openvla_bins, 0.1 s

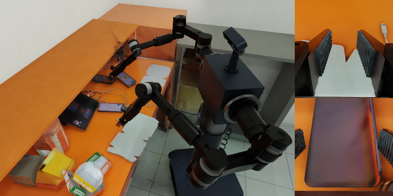R -302 -148 1562, -69 42 59, 24 -63 73, 83. L -151 133 1131, -54 50 68, 32 -62 71, 32. Base. Camera 945, 0 -75 -66

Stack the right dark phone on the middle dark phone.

128 125 125 128 128 128 255 128 128 128 128 128 128 102 128 128 128
